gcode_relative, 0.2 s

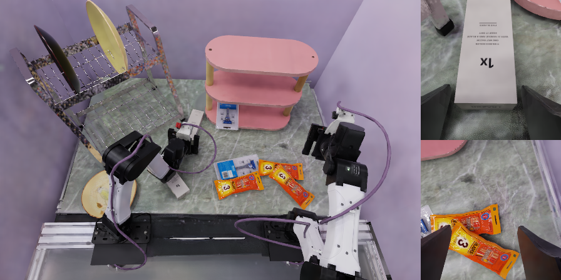R 229 -367 245, 78 -20 -59, -26 -97 0, 74. L 396 85 24, 93 -27 -26, -28 -96 -1, 79. Camera -172 13 941, 52 -2 -85, -1 -100 2

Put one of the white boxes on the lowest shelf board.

T1 G91 G1 X0.0 Y0.0 Z0.0 A0.0 B0.0 C0.0 S75.3
T2 G91 G1 X0.0 Y0.0 Z0.0 A0.0 B0.0 C0.0 S79.1
